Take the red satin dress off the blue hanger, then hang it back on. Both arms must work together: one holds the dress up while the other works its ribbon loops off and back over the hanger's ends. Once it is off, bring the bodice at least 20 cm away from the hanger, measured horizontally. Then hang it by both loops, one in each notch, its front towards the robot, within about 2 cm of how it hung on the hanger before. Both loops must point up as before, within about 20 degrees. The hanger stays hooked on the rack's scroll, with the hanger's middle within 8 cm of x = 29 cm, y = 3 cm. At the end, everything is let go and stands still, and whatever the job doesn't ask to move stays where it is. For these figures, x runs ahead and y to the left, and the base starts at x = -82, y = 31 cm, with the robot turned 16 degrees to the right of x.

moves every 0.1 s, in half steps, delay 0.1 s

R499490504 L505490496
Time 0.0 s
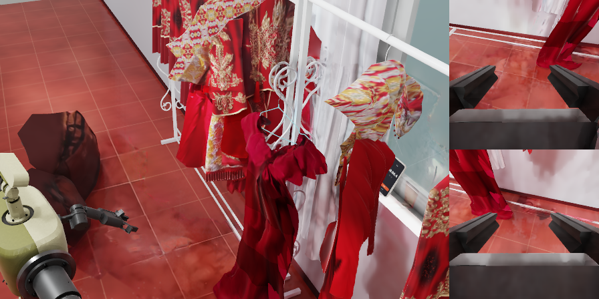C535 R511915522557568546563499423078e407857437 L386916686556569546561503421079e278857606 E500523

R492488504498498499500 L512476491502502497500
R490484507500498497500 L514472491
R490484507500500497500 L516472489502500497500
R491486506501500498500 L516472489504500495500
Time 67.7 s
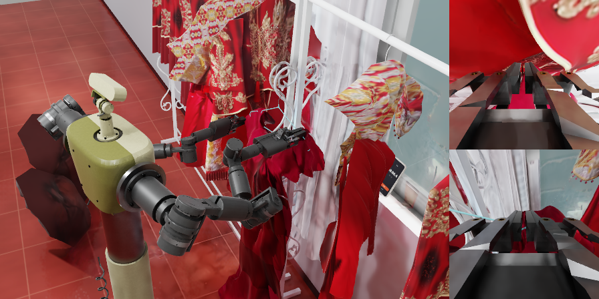C535 R575764660583500556556509418006e519774544 L519794732569514571526403495006e391800667 E500523

R507490501493498496494 L509486489e510486516
R502494501 L501492498
hold
hold
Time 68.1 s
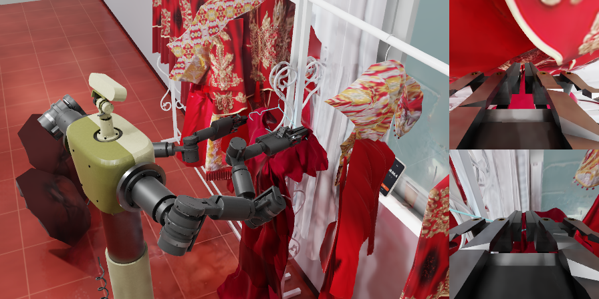C535 R576763660582500557557505418006e521772543 L520792730568514572527404494006e393798668 E500523

hold
hold
L498498499
R500500500500498500494 L497496497
L495496496502498501494
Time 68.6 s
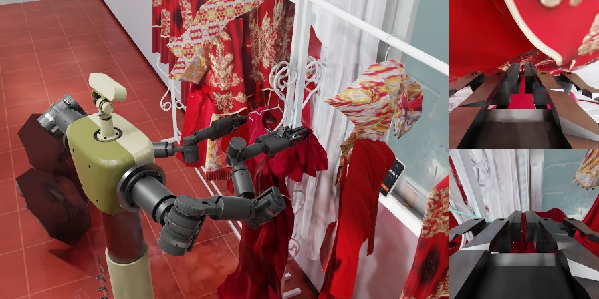C535 R576763660582500557557505418006e521772542 L519792730568514572527404494006e393798668 E500523

R500498500501496498494 L495496496
L495494493503498503494
L495496493e500496513
R501500498500498500494 L495496496e499494517
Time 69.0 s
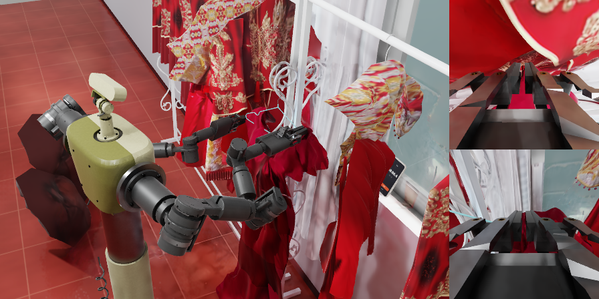C535 R576762660581499558558505419006e522772541 L519791729567514573528404493006e393798668 E500523

hold
hold
hold
hold
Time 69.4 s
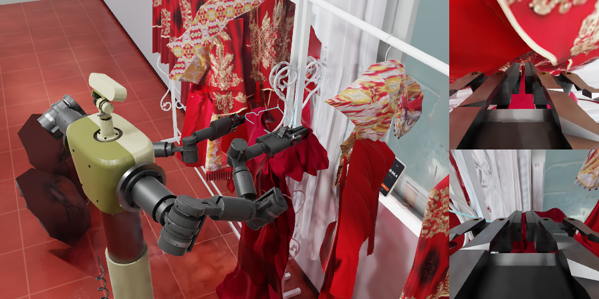C535 R576762660581499559559506419006e522772541 L518791729567514573528404493006e393798670 E500523

R498498499 L498500499
R495498496 L498500496
R494498495 L495500496
R493498496 L495500496
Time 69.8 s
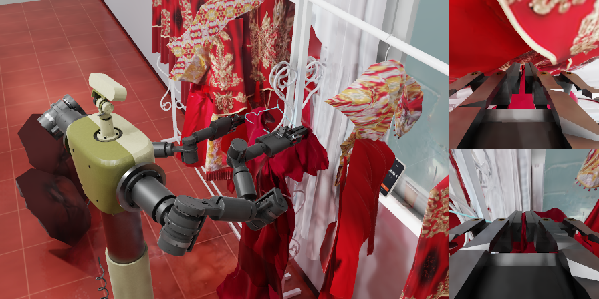C535 R576762659581499559559506420006e523773541 L518791728567514573528404493006e392798669 E500523

R494500498 L495500496
R495500496 L495500496
R494498495 L495498496e497498510
R494498495 L495498496e498498512
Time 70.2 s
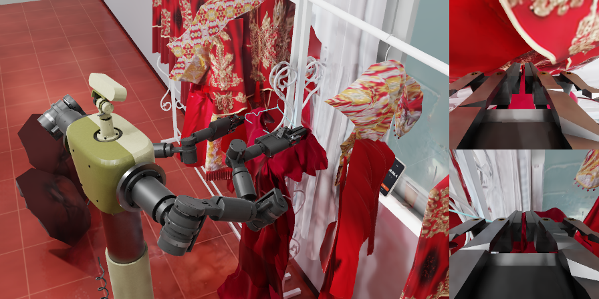C535 R575762658581499559559506419006e523773540 L517791727567514573528404493006e392798669 E500523

R495498496 L497498497
hold
hold
hold
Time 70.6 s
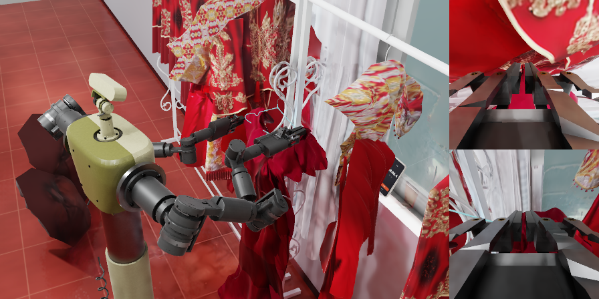C535 R574761658581499559559506419006e523773540 L517790727567514573528404493006e391798670 E500523

hold
R497500497 L497500497498498499494
R495500496 L494500498497498497494
R495498496 L493500496497500497494
R495498496 L493500496495500496494
R495500496 L494500498
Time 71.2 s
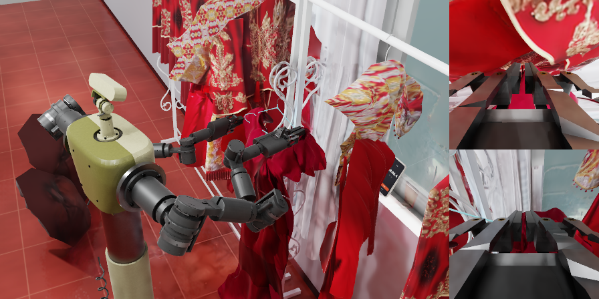C535 R573761657581499559559506420006e523773539 L515791727567515573526404495006e391799669 E500523

R497500497 L496500499497498497494
R495500496 L494500498497498497494
R495498496 L493500496495498496494
R495498496 L493500496
